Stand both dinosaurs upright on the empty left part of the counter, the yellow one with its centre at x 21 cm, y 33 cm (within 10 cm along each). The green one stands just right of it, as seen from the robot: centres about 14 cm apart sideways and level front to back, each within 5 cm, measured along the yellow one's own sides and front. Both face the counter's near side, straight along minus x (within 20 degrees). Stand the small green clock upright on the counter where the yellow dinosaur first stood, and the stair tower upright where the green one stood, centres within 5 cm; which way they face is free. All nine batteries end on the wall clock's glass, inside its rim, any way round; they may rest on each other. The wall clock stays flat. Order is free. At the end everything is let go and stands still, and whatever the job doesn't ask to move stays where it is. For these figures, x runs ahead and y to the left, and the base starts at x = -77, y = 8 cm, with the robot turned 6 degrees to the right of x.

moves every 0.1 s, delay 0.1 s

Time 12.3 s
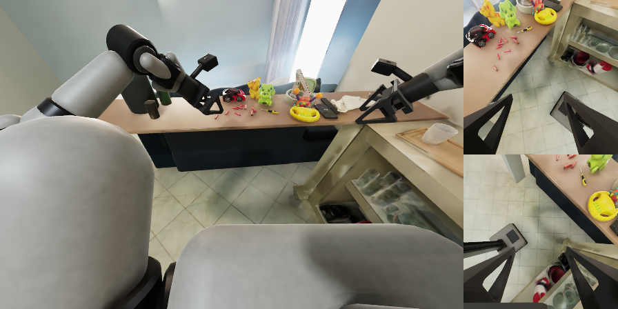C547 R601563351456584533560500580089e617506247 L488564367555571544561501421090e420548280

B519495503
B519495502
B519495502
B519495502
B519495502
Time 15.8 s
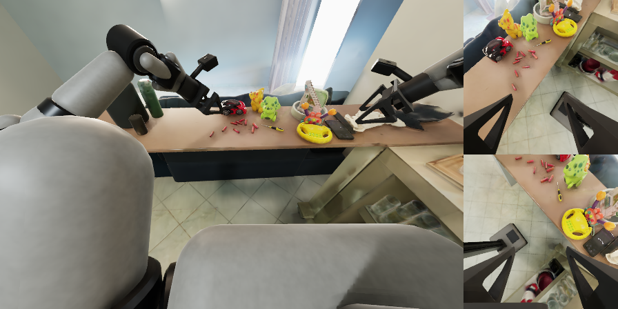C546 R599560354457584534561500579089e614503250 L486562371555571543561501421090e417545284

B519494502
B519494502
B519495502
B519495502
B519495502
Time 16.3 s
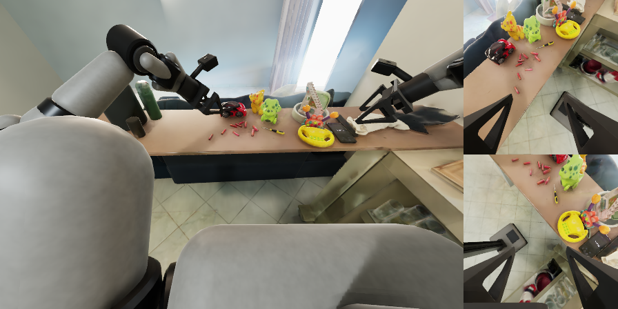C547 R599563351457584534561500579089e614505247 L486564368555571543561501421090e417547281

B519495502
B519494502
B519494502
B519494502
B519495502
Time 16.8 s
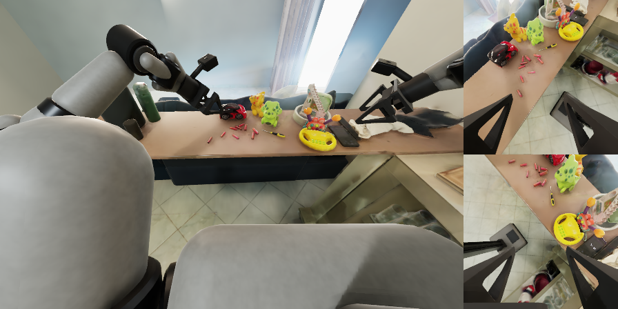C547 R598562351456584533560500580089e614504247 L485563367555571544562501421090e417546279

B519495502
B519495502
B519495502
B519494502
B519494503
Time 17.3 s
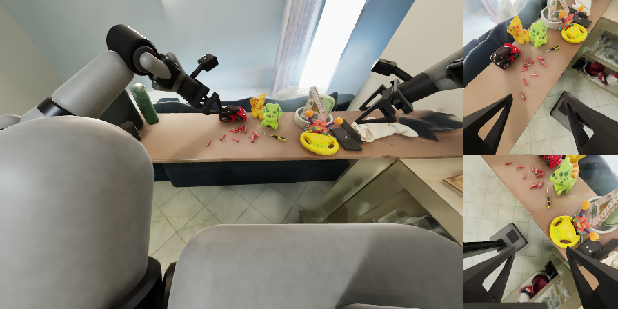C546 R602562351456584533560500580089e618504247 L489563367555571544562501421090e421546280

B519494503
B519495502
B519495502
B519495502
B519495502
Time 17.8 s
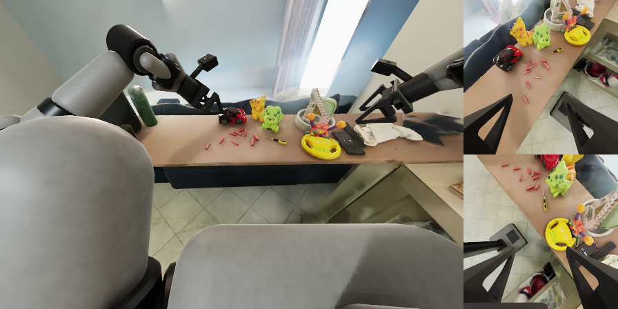C546 R599561352457584534561500579089e614504248 L486563369555571544561501421090e417546282

B519494502
B519494502
B519494502
B519494502
B519495502
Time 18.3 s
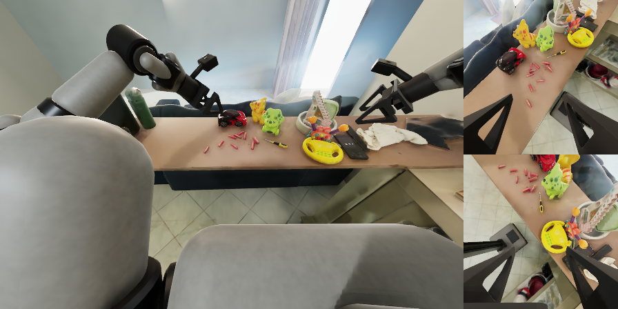C546 R598560351457584533560500580089e614503247 L485562368555571544561501421090e416545280

B519495502
B519495502
B519495502
B519494502
B519494502
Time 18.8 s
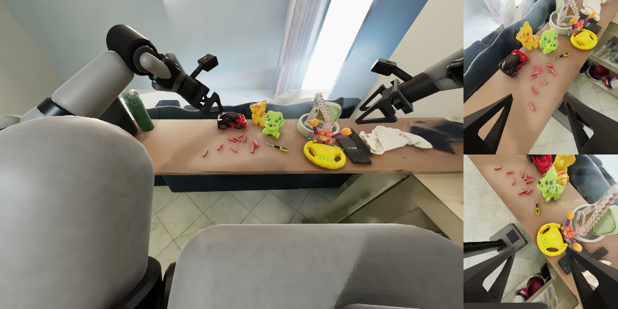C546 R600561351456584533560500580089e616504247 L487563367555571544562501421090e418546280

B519494502
B519495502
B519495502
B519495502
B519495502
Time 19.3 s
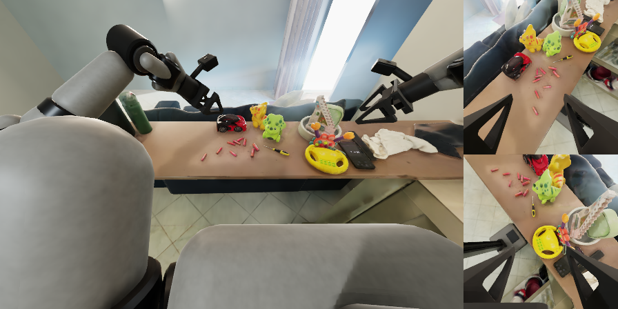C546 R599564349457584533561500580089e615507245 L487565366555571544561501421090e418548279

B519494502
B519494502
B519494503
B519494502
B519495502
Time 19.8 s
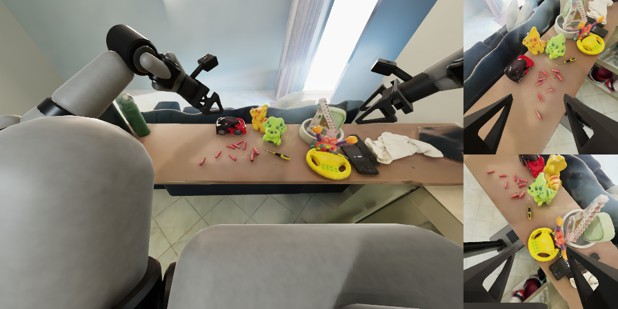C547 R599562350457584534561500580089e614505246 L486564367555571544561501421090e417547280

B519495502
B519495502
B519495502
B519494502
B519494502
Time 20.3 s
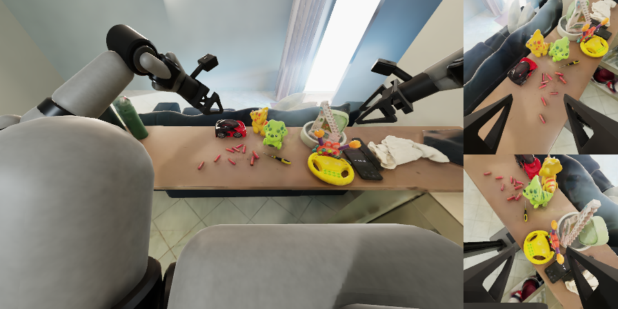C547 R599561349457584534561500579089e614503244 L486562366556571543560501420090e416545280

B519494502
B519495502
B519495502
B519495502
B519494503
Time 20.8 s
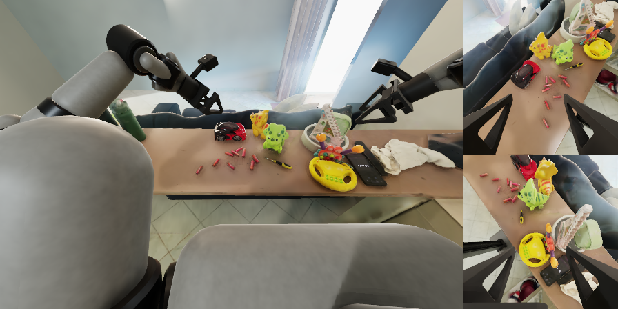C547 R599561350456584533560500580089e615504246 L486562367555571544561501421090e417546280

B519494502
B519494502
B519495502
B519495502
B519495502
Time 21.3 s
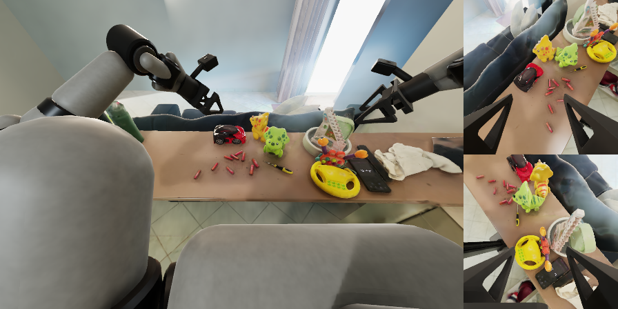C546 R598564352457584534561500580089e614507247 L485565368555571544561501421090e417548281

B519494502
B519494502
B519494502
B519495502
B519495502
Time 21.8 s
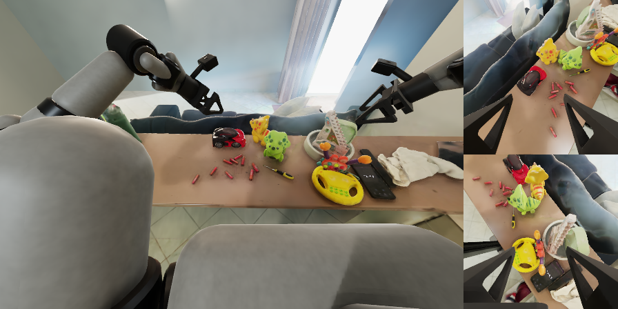C546 R599562353457584534561500579089e615505249 L487563370555571543561501421090e418547283

B519495502
B519494502
B519494502
B519494503
B519495503
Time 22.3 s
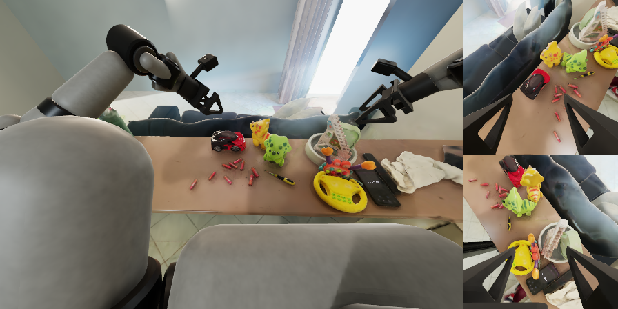C546 R600562351456584533560500580089e616505247 L487563367555571544562501421090e419547280

B519495502
B514496501
B509497501
B505498501
hold
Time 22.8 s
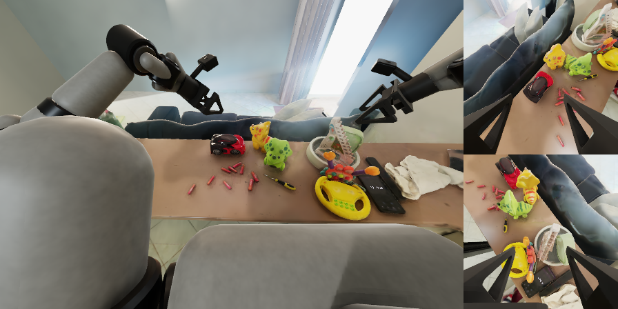C547 R595562347456584533560500580089e612505243 L482564363555571544562501422090e414546275

hold
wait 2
L511503506498507503500
L522506512496514506500
L527502518497517506500
L527493521500518506500
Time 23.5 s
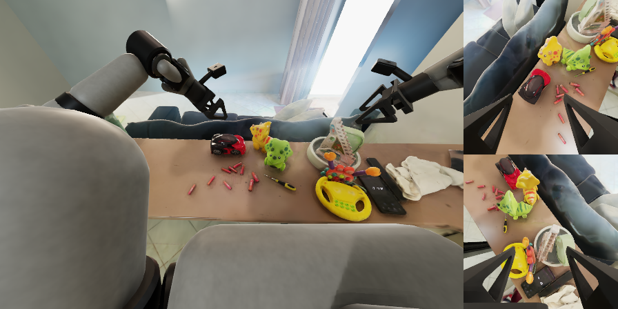C547 R595562347456584533560500580089e612505243 L488569365556577530549498413090e419542281

L527497519500518507500
L527501517499518507500
L528500516500519507500
L527501516500519507500
L526504514500519507500
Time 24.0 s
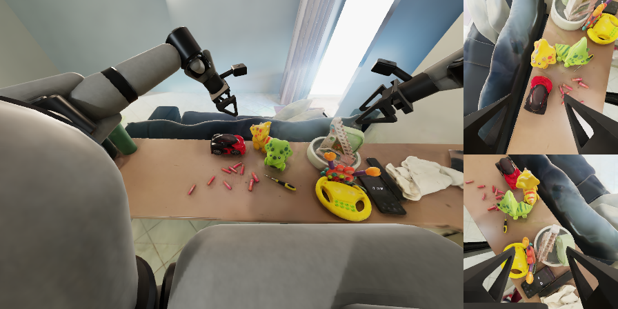C547 R595562347456584533560500580089e612505243 L500572374552585510519500402090e432534292

L526506513500519506500
L525508511500519506500
L524509510501519506500
L523511508501520506500
L523513507501520506500
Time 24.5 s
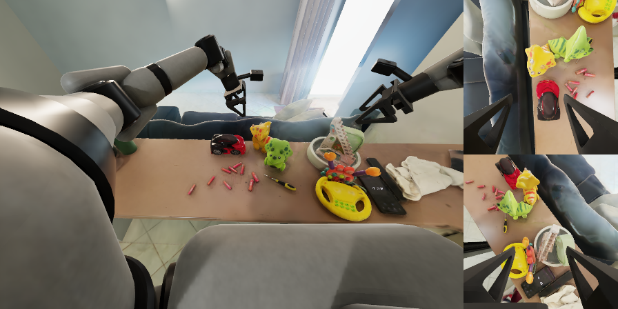C547 R595562347456584533560500580089e612505243 L511578379543590494486500401090e448532301

L520514505501518505500
L518512504502516504500e530495508
L510505503501509502500e519491503
L506505501501507502500
L507505501502509502500
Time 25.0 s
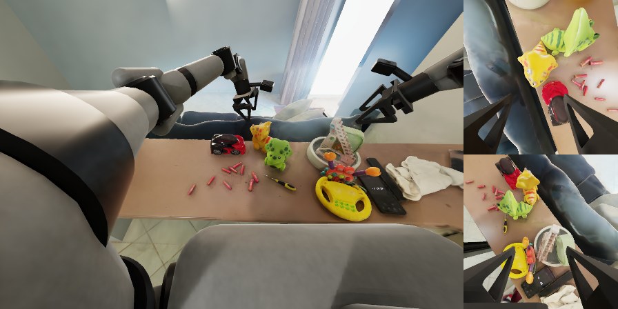C547 R595562347456584533560500580089e612505243 L517584381535593487464500407090e460532305

L504506501501507502500
L504505500500504501500
L501506500500504501500e509492500
L500506500500503501500e509491500
L501505500
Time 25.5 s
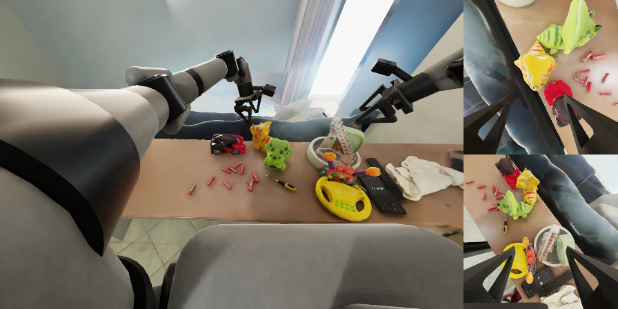C547 R595562347456584533560500580089e612505243 L518589381530594483456498410090e464532306

L504501501
L503501500
L503502500
L503503500e505493499
L502503500e505493499
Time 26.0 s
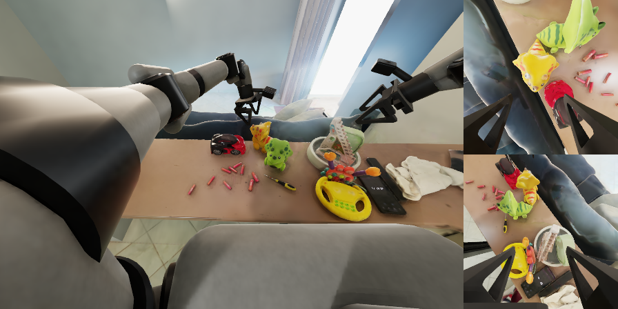C547 R595562347456584533560500580089e612505243 L519590381531594484456499410090e465531306

hold
L500495503
L500496502
L500497502
L500497501
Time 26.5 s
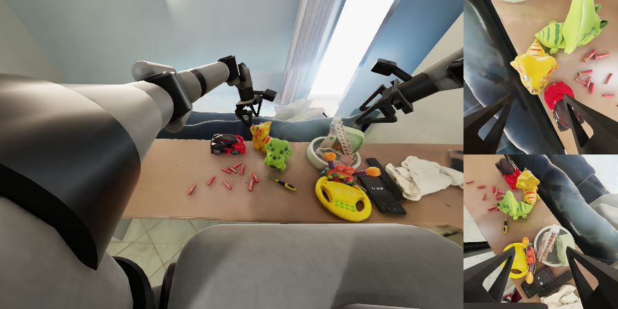C547 R595562347456584533560500580089e612505243 L519591381530594484455499411090e466530305

L500498501
hold
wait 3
L504511500
L509523499501499500500
L510528497
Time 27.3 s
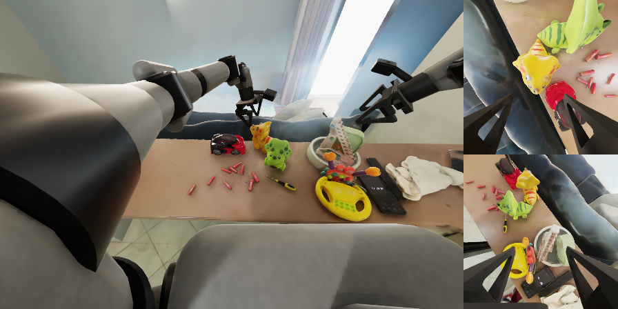C547 R595562347456584533560500580089e612505243 L521592382531594487456502410090e467531306

L507530495499498501500
L505524496
L504522496
L501514498
L500513498
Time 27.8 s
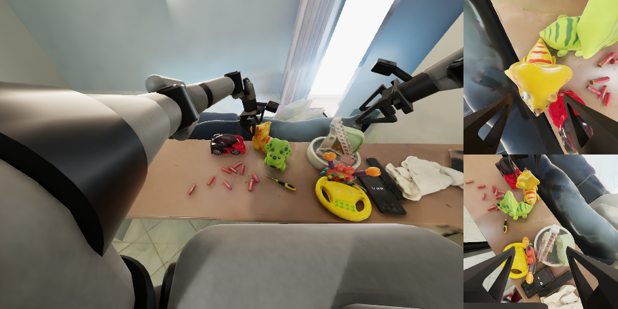C547 R595562347456584533560500580089e612505243 L524603380531594487457501410090e469536306

L501512498
L502510498
L501509498
L501509498
L501508498
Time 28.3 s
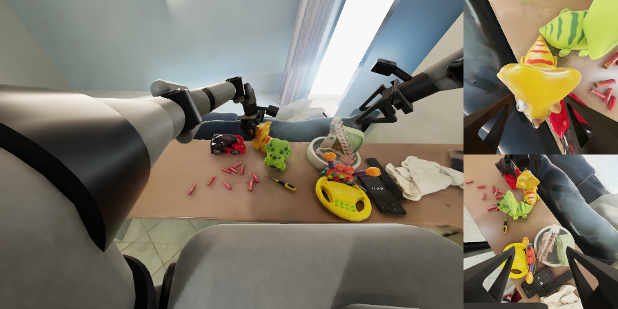C547 R595562347456584533560500580089e612505243 L525606380531594487457501410090e470538306

L501509498
L500509498
L501509498
L501508498e504498500
L501506498500500501494
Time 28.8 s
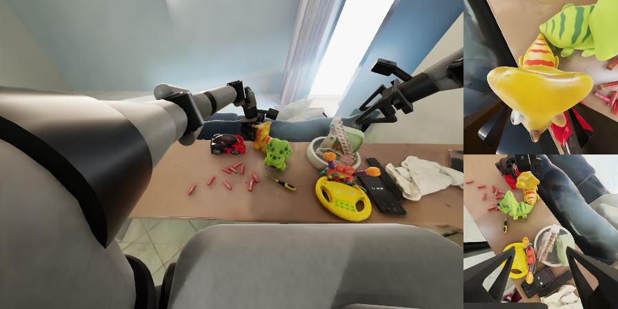C547 R595562347456584533560500580089e612505243 L525610380531594487458501409090e471539306

L500502498500500501494
L501499499500500500489
L501499499500500500489
L501500499500500500489
L501500499500500500489
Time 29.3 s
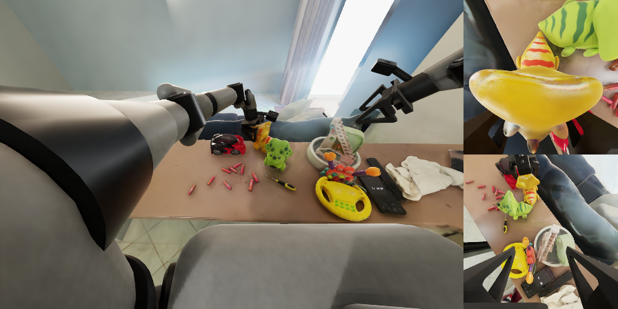C547 R595562347456584533560500580089e612505243 L526611379531594487458501409071e472539306

L500500499500500500489
L500500499499500500489
L499500499499499500494
L499500500500499500494
L499499500500500500494
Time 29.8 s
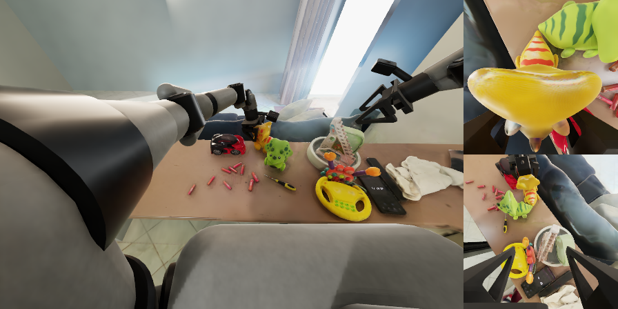C547 R595562347456584533560500580089e612505243 L526611379531594487458501409069e472539306

L500499500500500500505
hold
hold
L499489500
L498478499499501501500
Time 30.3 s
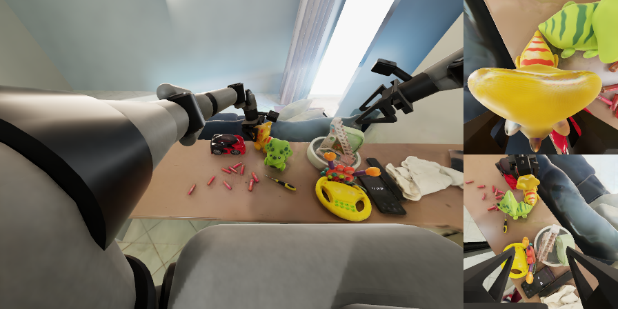C547 R595562347456584533560500580089e612505243 L526611379531594486458501409069e469537306

L489467497500498501500
L481462496501495500500
L471469496501489500500
L464476498501485501500
L464480495501484501500
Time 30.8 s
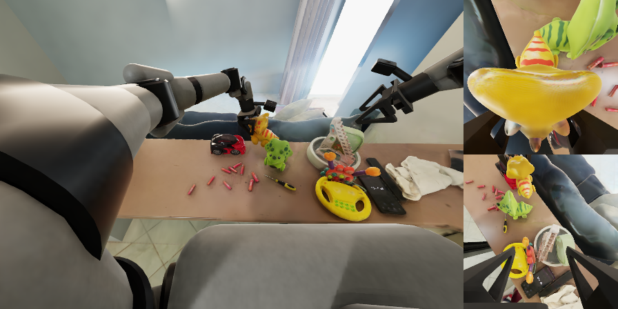C547 R595562347456584533560500580089e612505243 L517598375532594489469499405069e458530303

L467479493501485500500
L466480493501485500500
L464482494501485500500
L464483493501484500500
L465484492501484500500
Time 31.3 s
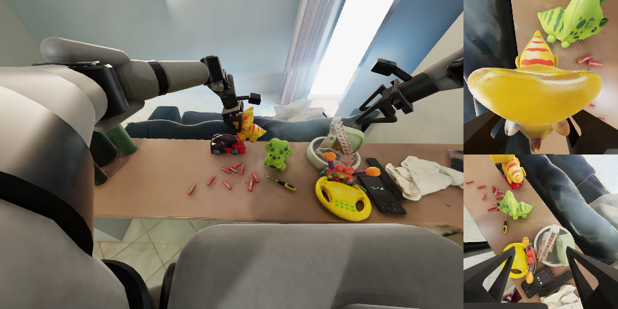C547 R595562347456584533560500580089e612505243 L501591370534594497495499400069e443522295

L465485492501485501500
L464487492501485501500
L464489492501485500500
L464490491501485500500
L463493491501484501500
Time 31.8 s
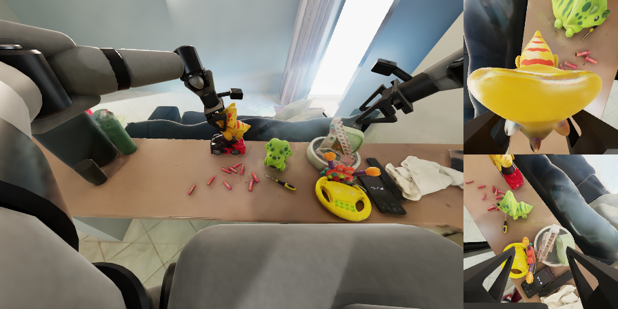C547 R595562347456584533560500580089e612505243 L484586365534594506520499402069e432516285

L464495491501484501500e479497480
L464498490501485500500e479500480
L465501490501485499500
L463507489500484500500
L464507490500484501500
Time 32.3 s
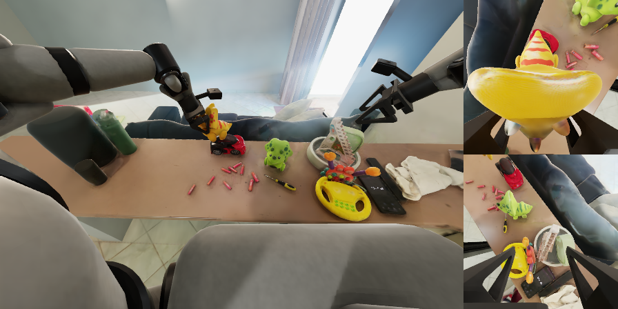C547 R595562347456584533560500580089e612505243 L467587360530594516545500411069e423515275

L466509489500484500500
L466509489500484500500
L465510488500484500500
L465510488500485501500
L466510488499485501500
